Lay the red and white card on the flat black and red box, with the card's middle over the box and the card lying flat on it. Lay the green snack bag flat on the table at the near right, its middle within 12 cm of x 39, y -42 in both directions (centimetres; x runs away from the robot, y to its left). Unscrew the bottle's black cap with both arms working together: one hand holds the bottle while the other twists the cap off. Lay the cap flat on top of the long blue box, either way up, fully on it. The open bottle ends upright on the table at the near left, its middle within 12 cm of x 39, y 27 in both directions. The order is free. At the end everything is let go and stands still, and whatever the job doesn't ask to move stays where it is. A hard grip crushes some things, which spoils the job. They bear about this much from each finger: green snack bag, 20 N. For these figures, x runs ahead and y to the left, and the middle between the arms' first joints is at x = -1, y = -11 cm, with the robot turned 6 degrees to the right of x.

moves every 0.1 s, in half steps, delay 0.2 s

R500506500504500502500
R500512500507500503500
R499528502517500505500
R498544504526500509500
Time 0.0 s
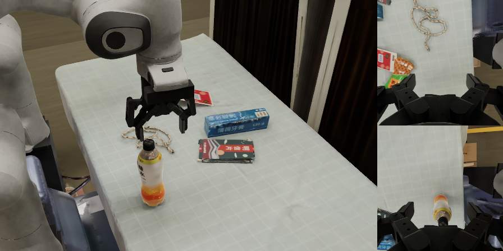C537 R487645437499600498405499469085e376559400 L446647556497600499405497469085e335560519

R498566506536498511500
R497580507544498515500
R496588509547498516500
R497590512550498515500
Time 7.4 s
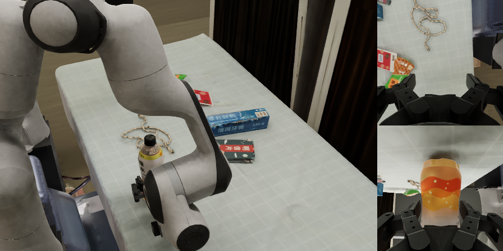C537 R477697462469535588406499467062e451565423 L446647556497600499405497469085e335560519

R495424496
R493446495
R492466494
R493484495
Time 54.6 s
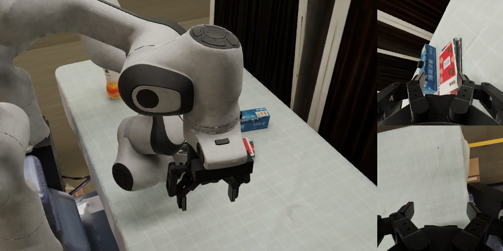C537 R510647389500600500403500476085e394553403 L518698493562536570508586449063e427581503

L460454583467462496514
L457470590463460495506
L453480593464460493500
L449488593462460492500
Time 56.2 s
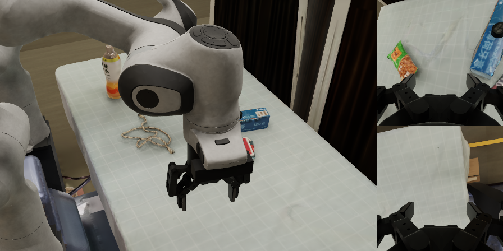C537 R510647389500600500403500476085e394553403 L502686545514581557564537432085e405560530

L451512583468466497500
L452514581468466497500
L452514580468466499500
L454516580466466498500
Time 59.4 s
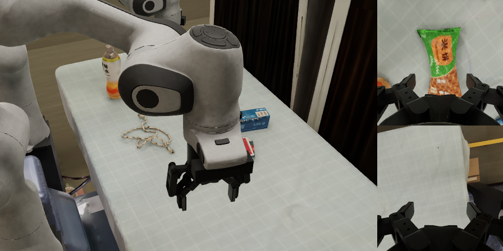C537 R510647389500600500403500476085e394553403 L484691597499600500597500478085e401560548

L498496499
L496498498
L496498498
L496498498
L496498498
L497498497
L497498497
L497498497
L496498498
L496498498
L496498498
L496498498
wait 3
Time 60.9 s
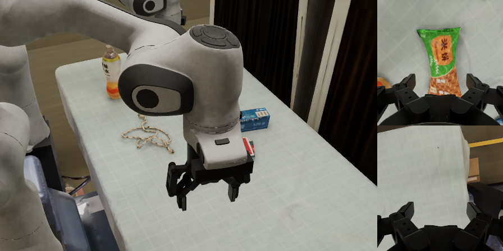C537 R510647389500600500403500476085e394553403 L484691597499600500597501478085e401560548

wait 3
L502506501
L502512501
L504528500501498498500
L506544501
L511562500501496498500
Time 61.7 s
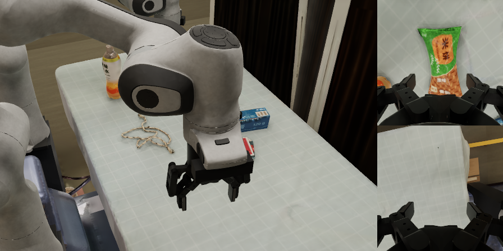C537 R510647389500600500403500476085e394553403 L483691596499600499598501478085e401560548

L514578502
L516584503
L516584503502496496500
L515576505
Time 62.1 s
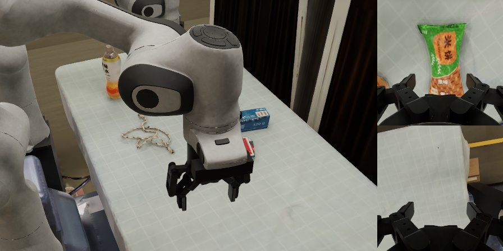C537 R510647389500600500403500476085e394553403 L482699595498600499598501480085e404562550

L515570506
L515562506
L515556506
L515550506
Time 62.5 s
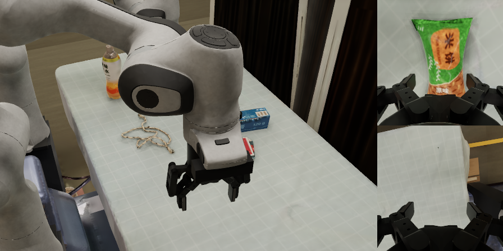C537 R510647389500600500403500476085e394553403 L482708595498600499598501481085e409565552

L515546506
L514534508
L514526508
L514522508
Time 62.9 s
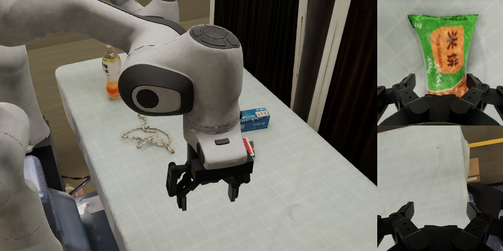C537 R510647389500600500403500476085e394553403 L482712595499600499598501481085e412567554

L516518509
L516518509
L514516508
L511512505500502500485
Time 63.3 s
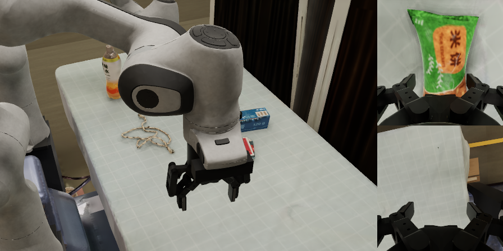C537 R510647389500600500403500476085e394553403 L482713595499600499598501481085e412568554

L509508504500502500485
L506502502500502500488
hold
hold
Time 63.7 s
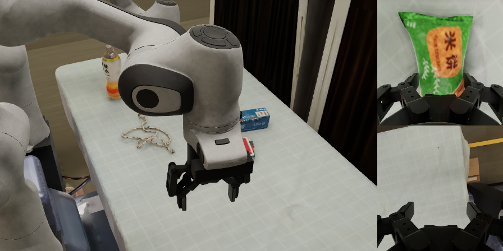C537 R510647389500600500403500476085e394553403 L484715596500600500598500482070e414569555

hold
hold
hold
hold
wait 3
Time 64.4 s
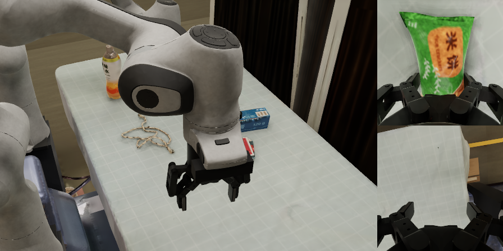C537 R510647389500600500403500476085e394553403 L484715596500600500598500481070e414570555

hold
L498496499
L498492499
L498480499
L496468498
L496446498
L496426498
L496408498
L496396500
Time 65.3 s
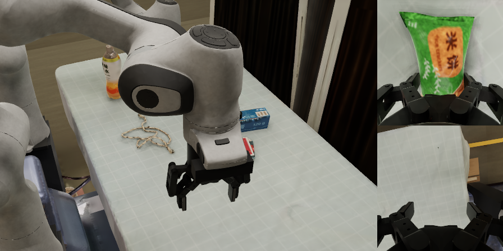C537 R510647389500600500403500476085e394553403 L484713596500600500598500480070e413568554

L494402499
L490410498
L488434497
L488456497
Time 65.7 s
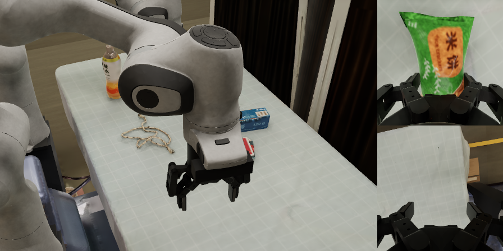C537 R510647389500600500403500476085e394553403 L485702596500600500598500480070e408564551

L486472496
L486480498
L486482498
L487480499
